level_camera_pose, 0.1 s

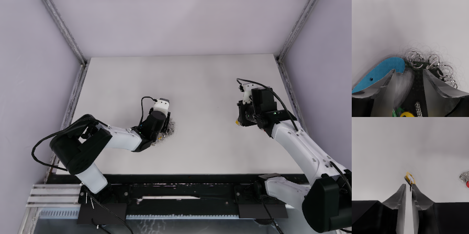R 254 724 400, -14 77 62, 98 0 21, 3. L -91 810 445, 19 50 84, 96 9 -27, 34. Camera 853, -3 87 49, 100 3 0
R563681350486577562598500521003 L477702361519550584596509473034

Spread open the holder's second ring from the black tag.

R563681350486577562598500521000 L477694363541544580589501454041
